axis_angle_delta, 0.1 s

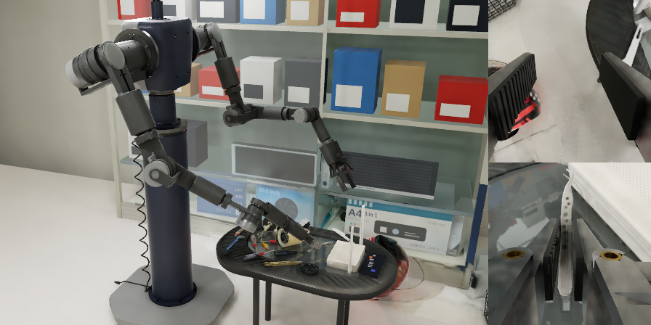R 640 -78 43, 46 58 -67, 79 -62 0, 9. L 702 216 163, 54 -29 -79, -47 -88 0, 49. Camera 953 -1674 947, -33 88 -34, 94 35 0

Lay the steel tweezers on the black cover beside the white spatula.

right position: -0.2 0.0 1.0; rotation: -0.39 -0.31 0.87 0.6; gripper: 0.0
left position: 0.0 0.0 0.0; gripper: 5.0
